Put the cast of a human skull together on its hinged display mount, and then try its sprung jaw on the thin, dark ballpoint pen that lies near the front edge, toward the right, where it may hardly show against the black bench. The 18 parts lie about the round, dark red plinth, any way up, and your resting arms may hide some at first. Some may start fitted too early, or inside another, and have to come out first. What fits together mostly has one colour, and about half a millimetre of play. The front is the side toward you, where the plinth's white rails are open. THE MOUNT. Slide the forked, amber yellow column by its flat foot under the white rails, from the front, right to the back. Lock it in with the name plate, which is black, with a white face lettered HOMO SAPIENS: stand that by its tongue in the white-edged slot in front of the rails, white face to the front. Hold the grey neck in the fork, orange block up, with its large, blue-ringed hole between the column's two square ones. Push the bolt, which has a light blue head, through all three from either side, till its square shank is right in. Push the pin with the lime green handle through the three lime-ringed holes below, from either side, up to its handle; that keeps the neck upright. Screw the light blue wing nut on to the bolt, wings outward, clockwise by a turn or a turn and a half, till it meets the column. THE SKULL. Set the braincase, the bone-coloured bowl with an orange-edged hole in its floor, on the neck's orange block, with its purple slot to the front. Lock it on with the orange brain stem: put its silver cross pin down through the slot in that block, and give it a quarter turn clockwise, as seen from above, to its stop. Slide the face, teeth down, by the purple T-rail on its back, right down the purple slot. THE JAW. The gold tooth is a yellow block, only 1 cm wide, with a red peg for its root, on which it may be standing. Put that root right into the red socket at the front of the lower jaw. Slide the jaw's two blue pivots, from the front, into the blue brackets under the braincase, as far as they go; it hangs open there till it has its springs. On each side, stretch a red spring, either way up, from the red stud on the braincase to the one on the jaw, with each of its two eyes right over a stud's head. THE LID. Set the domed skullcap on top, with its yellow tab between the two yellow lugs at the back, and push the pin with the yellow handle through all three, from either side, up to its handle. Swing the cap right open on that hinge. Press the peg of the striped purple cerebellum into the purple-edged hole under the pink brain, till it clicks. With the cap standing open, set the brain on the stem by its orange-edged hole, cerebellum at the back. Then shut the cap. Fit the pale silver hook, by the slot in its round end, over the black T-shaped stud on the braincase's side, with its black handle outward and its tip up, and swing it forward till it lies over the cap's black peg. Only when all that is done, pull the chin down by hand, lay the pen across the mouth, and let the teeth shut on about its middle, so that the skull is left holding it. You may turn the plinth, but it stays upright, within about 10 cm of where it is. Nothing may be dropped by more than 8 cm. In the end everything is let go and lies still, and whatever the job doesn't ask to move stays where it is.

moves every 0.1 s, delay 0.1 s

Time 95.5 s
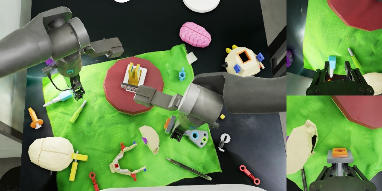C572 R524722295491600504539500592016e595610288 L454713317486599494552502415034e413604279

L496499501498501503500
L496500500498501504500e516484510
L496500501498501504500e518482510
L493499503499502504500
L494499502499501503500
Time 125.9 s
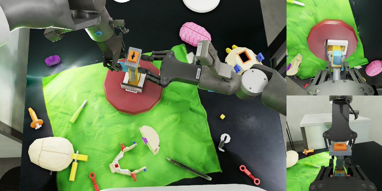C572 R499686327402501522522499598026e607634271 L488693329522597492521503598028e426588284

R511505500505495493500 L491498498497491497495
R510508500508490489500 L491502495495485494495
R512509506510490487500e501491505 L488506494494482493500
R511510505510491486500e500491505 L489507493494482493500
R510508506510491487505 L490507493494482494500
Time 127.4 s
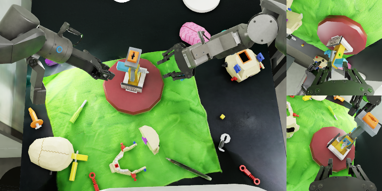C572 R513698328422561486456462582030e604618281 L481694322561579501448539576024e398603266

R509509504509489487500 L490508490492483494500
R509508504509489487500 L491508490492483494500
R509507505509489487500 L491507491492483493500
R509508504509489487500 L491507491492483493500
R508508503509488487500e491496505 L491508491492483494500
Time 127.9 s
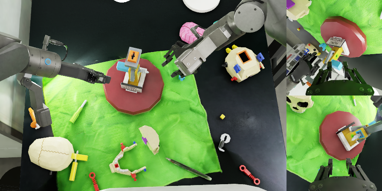C572 R518702330439578483435464567030e599613285 L479695320569572510435555553024e391607258

R509507503509488487500e491497505 L491508490492483495500
R506506503508489488500 L491507490492483495500e490509476
R507507503508489488500 L491507489492483494500e490509476
R508507504509488487500 L492507489492483494500
R509507504509488487500 L492508489492483494500
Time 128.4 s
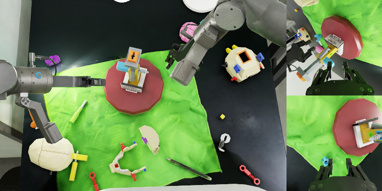C572 R522707331463592485415473545030e594611289 L476697317571566523430568523024e386611248

R508507503508488488500 L492507490492483494500
R510508503508488487500 L492508489491483495500
R509508503509488487500 L492507489491484495500
R508507503509488487500e489500503 L493507489491484494500
R509507503508488487500e489502503 L492508489491484494500
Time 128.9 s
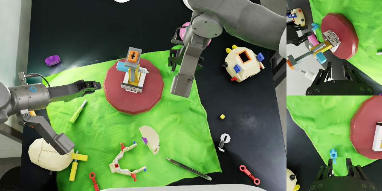C572 R527711333491600496402492520030e587607292 L472698315569562538437577488024e383611240

R503505500504494493500 L492509487490484494500
R500502499 L492509488490484494500
R502501500 L493508488490484494500
L493508488490484493500e498503486
L493509488491485493500e498503486
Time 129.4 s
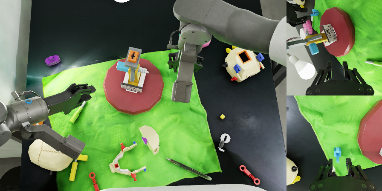C572 R528712333500600501401500512030e584608293 L469700312563561548456579458024e381611234

L492508490491485493500
L493507490491485492500
L493507491491484492500
L493508490491485492500
L493507489491485492500
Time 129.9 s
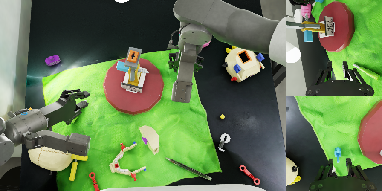C572 R529712333500600501401500512030e584608293 L466703309557561555482575436024e381612230

L492508489490485492500
L493508489490485492500
L493508490491485492500
L493507490491485492500
L493508490491485492500
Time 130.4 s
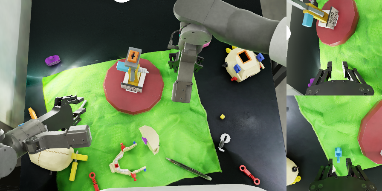C572 R529712333500600501401500512030e584608293 L463705306550563560514563423024e380612228

L493507491491486492500
L495505494495492496500
L495504495496492497500
L495505494494490494500
L495505494494491494500
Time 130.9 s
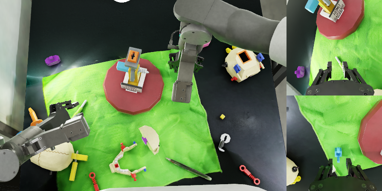C572 R529712333500600501401500512030e584608293 L460708303544565562536550421024e380612227

L494504495495492495500
L495503495495492496500
L496503495496492496500
L496503496497493497500e500503494
L496504495496494497500
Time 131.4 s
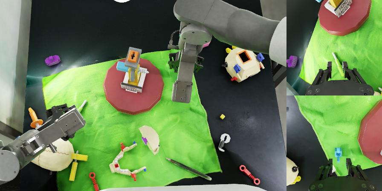C572 R529712333500600501401500512030e584608293 L459709302541567562552539424024e380612226

L496504495496494497500
L496504495496494497500
L496503496497494497500
L495503496497494497500
L496502497498496498500
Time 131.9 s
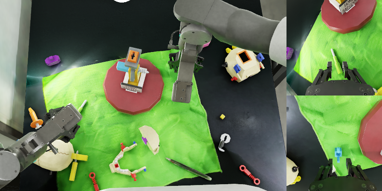C572 R529712333500600501401500512030e584608293 L457710300538569562562530428024e380613225

L497502497498496498500
L496502497497495497500
L496503496497494497500
L496503496497494497500
L497503496496494497500
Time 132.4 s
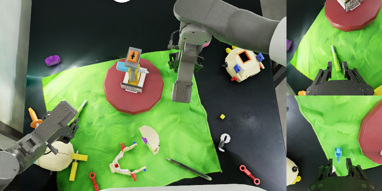C572 R529712333500600501401500512030e584608293 L456711300536570561569524432024e380613224

L497501497498496498500
L498501498
L498501498
L498501498
L498501499
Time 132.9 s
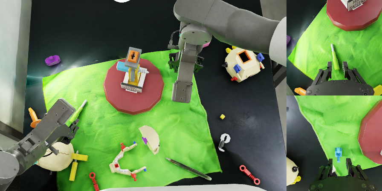C572 R529712333500600501401500512030e584608293 L456711299535571561574519435024e380613224

L498501499
L498502498
L498501499
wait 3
L498501499498498499500
L498502498497495497500
L498502498497494497500
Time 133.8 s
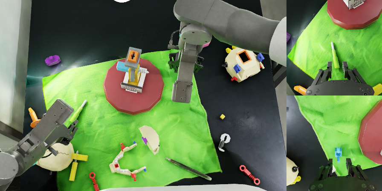C572 R529712333500600501401500512030e584608293 L455712298534572561575517437024e380613224

L499501498497494496500
L500501498497494496500
L500500500498496498500
L501500499498497497500
L501500499497495496500
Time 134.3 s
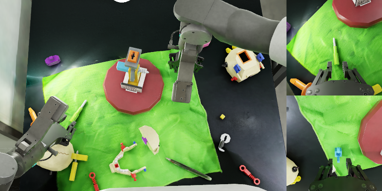C572 R529712333500600501401500512030e584608293 L454713297532573560582510444024e380613224

L499500498497494496500
L499500499497494496500
L499501498497494496500
L500500500498496498500
hold
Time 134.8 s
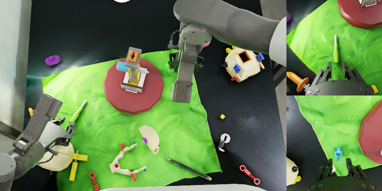C572 R529712333500600501401500512030e584608293 L453714296531575559588502452024e380613224

L502498501
L502498501
L502498501
hold
hold
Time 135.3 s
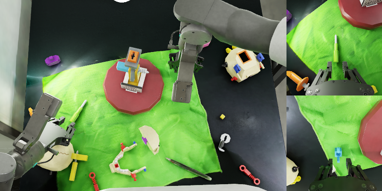C572 R529712333500600501401500512030e584608292 L453714296530575558588502452024e380613224

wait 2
R500504500 L501504503
R500507499 L502507506
R501508499 L501509507
R500507500 L501508507
R500506500 L501507506
R499506500 L500504503
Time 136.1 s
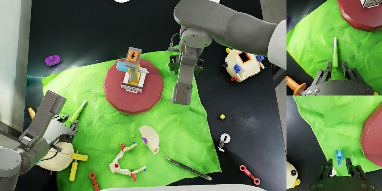C572 R529715333500600500401500512030e584609292 L454717298531575558588501452024e381616226

R499506500 L498502501
R499507500 L498501500
R500506501 L498501500
R500506501 L498501500
R499503500
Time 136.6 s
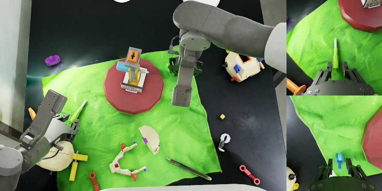C572 R529718333500600501401500512030e583611292 L455717299531575558588501452024e381617227

R499503500 L499502501
R499502500 L501503502
R499503500 L502503502
R499503500 L502503502
R499503500 L501504503
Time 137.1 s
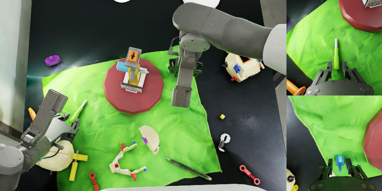C572 R529720332500600500401500512030e583612292 L455718300530575558588501452024e381618228

R499503501 L501504503
R499503501 L501503502
R499502501 L501503502
R499502500 L501503502
R499503500 L501503503
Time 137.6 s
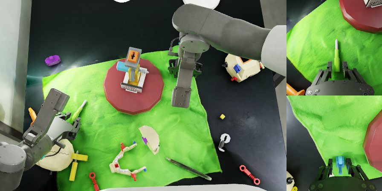C572 R529721333500600500401500512030e582612292 L455720301530575558588502452024e382619229

R500503500 L502503503
R499502501 L502502502
R499501501500499500470 L501501501500501500477
R499500500500499500470 L500500500500501500477
R499500500500500500481 L499500500500500500488
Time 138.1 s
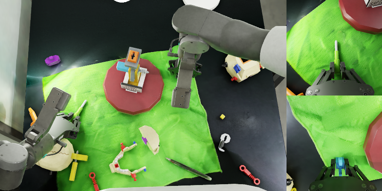C572 R529722333500600500401500512018e582613292 L456721302531575558588501452012e382620229

R499500500500500500485 L499500500500500500490
R499500500500500500485 L500500500500500500490
R500500500500500500485 L500500500500500500490
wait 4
R500494500 L500494501500501500490
R499488500500500502490 L501488502500502500490
R498484501500500503490 L502484503500502500490
R499488501 L502489502
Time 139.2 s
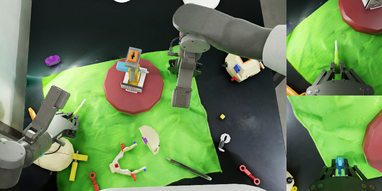C572 R529720332499600500401499512017e584612292 L455718302531576557587502450011e382618229

R497491500501500507490 L505492506499506500490
R495492499501500511490 L507493509499511501490
R496491499501501512490 L505491515500512501490
R496494499501500507490 L503495509500506501490
R498495499501500508490 L503496510501507501490
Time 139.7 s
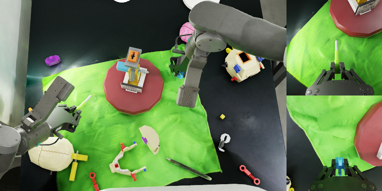C572 R527716332485599501402485512017e592610290 L458715305538577551579501439011e382617230

R494494499501500512490 L507497510500512500490
R497495499501501512490 L506496514500512500490
R495496497501500512490e522509488 L505495515500511500490
R495495496501500513490e522510486 L506495514500513500490
R495496496501501513490 L505496514500512500490
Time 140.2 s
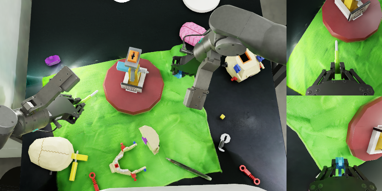C572 R525714331466594504407465512017e600612285 L461713310548577542565500424011e382617234

R495495497501501513490 L506496514500512499490
R495495497501501513490 L507496514501513499490e505509511
R496495498501501512490 L505496514501511499490e505509510
R496496497501500512490 L506497513500511498490
R495495497501501513490 L507497513500513499490
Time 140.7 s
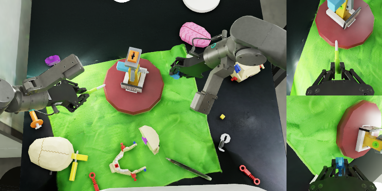C572 R522711330445583507418445511017e608615279 L465711315557576530547499412011e385620240

R496496497501501511490 L506496514501512499490
R496495497501501512490 L506496513501512498490
R495494497502501514490 L506498512500513499490
R498496497502501511490 L506498512500511499490
R498497498501501511490 L506497513501512499490
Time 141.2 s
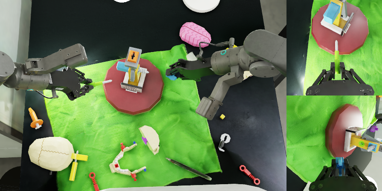C572 R519708329428568511432427510017e612619274 L468709321565575516525498403011e389623249

R496494499502502513490e506514489 L506498512501514499490
R498497498502502511490e506514489 L506497512500512499490
R497496498501502512490 L505497512500511499490
R496494499502501513490 L506497513501513499490e519509521
R499497498502501511490 L505498512501512499490e519509520
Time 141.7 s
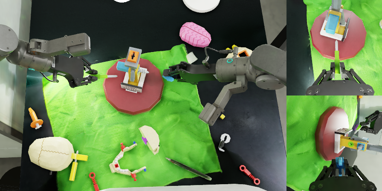C572 R516705327415550515451413508017e614624270 L471708326568573501502499400011e397625259

R498497498502502511490 L507496513501511498490
R497496499502502512490 L505497512501512498490
R497496498502501512490 L506497513501512498490
R497497498502501510490 L507499509501508500490
R497497498502502508490 L509499505501504500490
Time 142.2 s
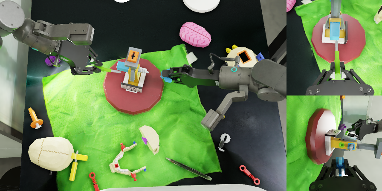C572 R514703326406530518470405505017e614629268 L474706331569571487482500402011e407628269

R497497499502501508490 L509499501500503500490
R497497498501500507490 L509500500500503500490e508494509
R498498499501501506490 L508500500500503500490e507492510
R497496499502501508490 L503501500
R496496498502501510490
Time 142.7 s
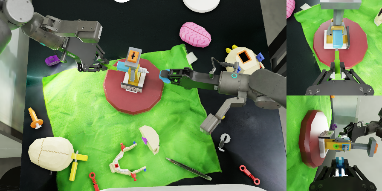C572 R513702326404518521482402503017e612633267 L478706332569571484477501403011e411626273

R496497498502501509490
R497498498501501507490
R497499500501501505490e495510496
R496499501e496508497 Le501493504
R496499501 Le501491505
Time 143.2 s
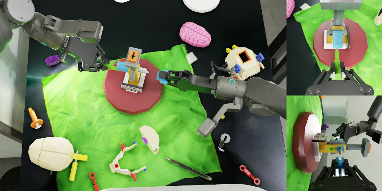C572 R511700325403504522495400499017e609638266 L478706332569571484476501403011e412626273

R496498501500500501490 L498501500
R495499500
R496499501500500502490
R496498501
R496499501501500502490
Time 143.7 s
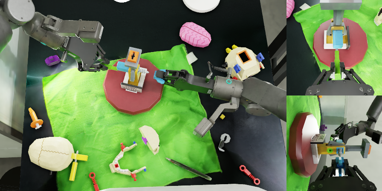C572 R509700325403502523498400499017e607640266 L478706332569571484476500403011e412624274

R496498501
R496499501 Le502492504
R496499501500500501490 Le502492505
R496499501 L498502500
R498499501
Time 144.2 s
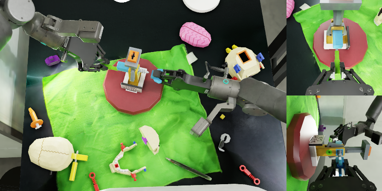C572 R507700325403500523499400499017e606641267 L478706332568571484476501403011e412622275

hold
hold
hold
hold
hold
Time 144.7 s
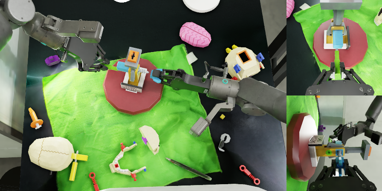C572 R507700326403500523500400499017e606641267 L478706332569571484476500403011e412622275

hold
L499499499
L499499499500499499490
L500500499
L501501498
L503500498
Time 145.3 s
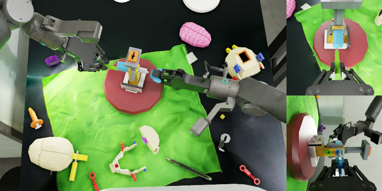C572 R507699326403500523500400499017e606641267 L478706332569570484477501403011e412622275

L503500498
L502500499
L502500499e500493502
L504500498e500492503
L504501497
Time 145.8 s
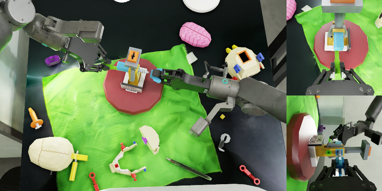C572 R507699326403500523500400499017e606641267 L479706332570570485478501403011e412621275

L506500497
L506500498
L506500498
L506500498
L504500499
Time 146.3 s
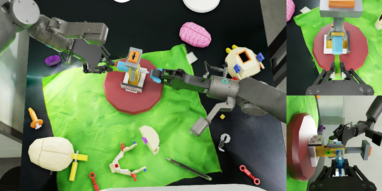C572 R507699326403500523500400499017e606641267 L482706331569570484477501403011e412620276

L504500499
L504500499
L504500499
L504500499
L505500499e501494503
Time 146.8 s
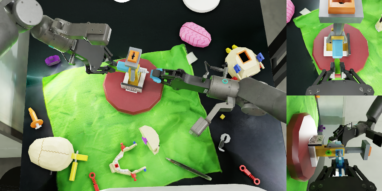C572 R507699326403500523500400499017e606641267 L483706331570570484477501403011e413620276

L505500499e501493503
L504500499
L504500499
L505500498
L504500498
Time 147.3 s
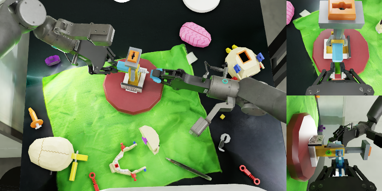C572 R507699326403500523500400499017e606641267 L485706330569570484477501403011e413618277

L504500499
L504500499
L503500499
L503500499
L502500499
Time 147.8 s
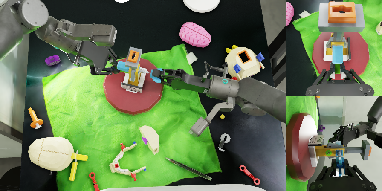C572 R507699326403500523500400499017e606641267 L486706330569570484477501403011e413618277

L502500499
L502500499
L502500499
L502500499
L502500499
L502500499
L502500499
L502500499
L502500499
L502500499
L501500499500500500514
L501500500500500500510
L496495500500500500508
L490491501
L487489503
L492493502
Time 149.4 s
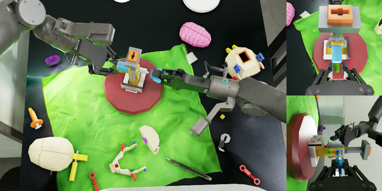C572 R507699326403500523500400499017e606641267 L485704330569570484477501403020e412617277

L495493502500500500480
L496491501500500500480
L498493501500500500490
L501497500
L503499500
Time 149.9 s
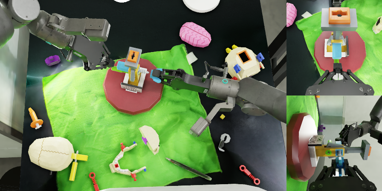C572 R507699326403500523500400499017e606641267 L483701331569571484477501403000e411615276

L504500500
L504500500
L504500499
L502500499e501495502
L502500499e502494503
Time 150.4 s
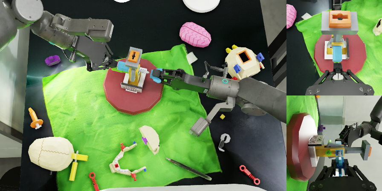C572 R507699326403500523500400499017e606641267 L485701330569570484477501403000e411615277

L503500499
L504499499
L505499498
L505499498
L505499498
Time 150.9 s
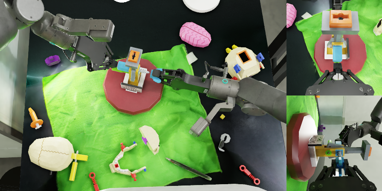C572 R507699326403500523500400499017e605641267 L485701330569571485478501403000e412614277

L505499498
L505499498
L505499498
L505499498
L505499498
L505499498
L505499498
L505499498
L505499498
L505499498
L505499498
R498499500500501501490 L505499498
R497499501 L505499498
R496499500501501502490 L505499498
R496499501 L505499498
R497501500 L505499498
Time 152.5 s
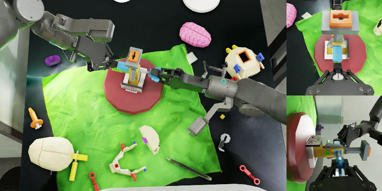C572 R506699326403498524502400498017e605642267 L485701330569571485478501403000e412614277

R498501501 L505499498
R498501501 L505499498
R498501500 L505499498
R498501500494501501490 L505499498
R498500500489501503490 L505499498
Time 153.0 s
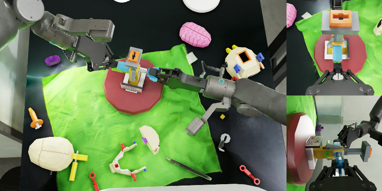C572 R505699327403498524502400499017e604642267 L485701330569571485478501403000e412614277

R498500499488500503490 L505499498
R498501500488499502490 L505499498
R498501500487499502490 L505499498
R498500501488500503490 L505499498
R498499501488500503490 L505499498
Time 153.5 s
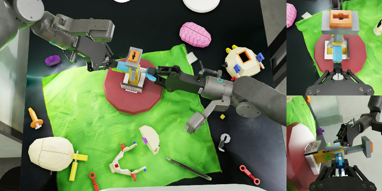C572 R504699326403498525507402520017e603643267 L485701330569571485478501403000e412614277

R498499500488500502490 L505499498
R498500500488500502490 L505499498
R498499500488500503490 L505499498
R498499500488500503490 L505499498
R497500500487500503490 L505499498
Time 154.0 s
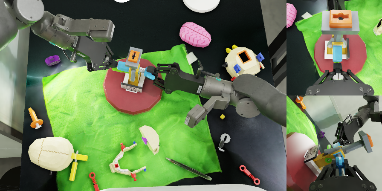C572 R503699327403498526513411543017e603643267 L485701330569571485478501403000e412614277

R497499500487499503490e499504497 L505499498
R498499499488499503490e499504497 L505499498
R498499500488500503490 L505499498
R497499500488500503490 L505499498
R497499499485499503490 L505499498
